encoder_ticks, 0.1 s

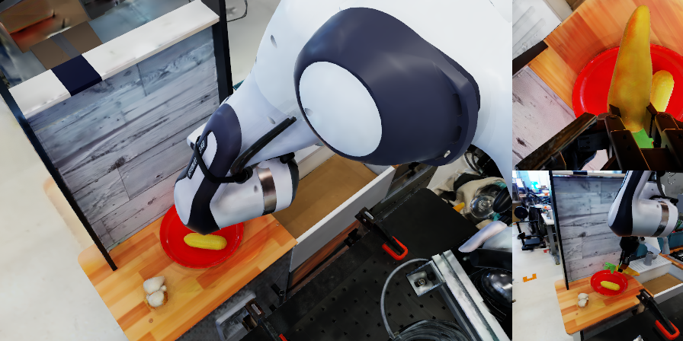R joints 3 47 3 -120 21 178 -70, 583 45 206, 18 8 -98, -80 59 -10, 26. Camera 154 282 1038, 45 -34 -83, -61 -80 0
2085,2585,2080,685,2281,4075,1256,26

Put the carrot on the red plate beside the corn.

2133,2637,2060,753,2292,4074,1302,0
